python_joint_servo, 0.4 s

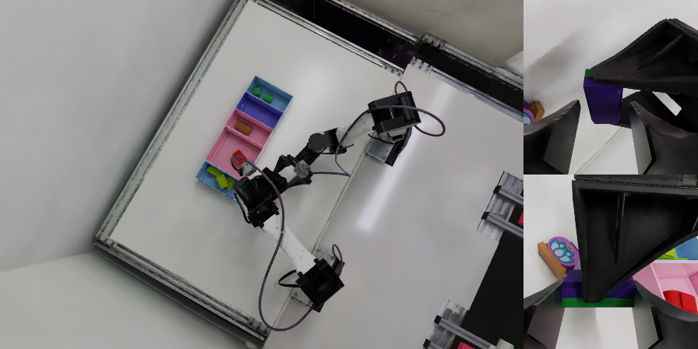R joints 44 105 37 60 -31 -23, 277 65 128, 25 96 -12, 93 -20 31, 63. L joints -23 96 68 -38 35 -10, 283 78 136, 9 -65 -75, -37 -72 59, 52. Camera 276 203 1336, 6 -10 -99, -88 -48 0
right.servo_j([0.764, 1.836, 0.646, 1.049, -0.543, -0.397])
right.gripper.move(0.063)
left.servo_j([-0.394, 1.677, 1.188, -0.662, 0.603, -0.182])
left.gripper.move(0.052)

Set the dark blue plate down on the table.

right.gripper.move(0.051)
left.servo_j([-0.394, 1.677, 1.188, -0.662, 0.605, -0.184])
left.gripper.move(0.020)
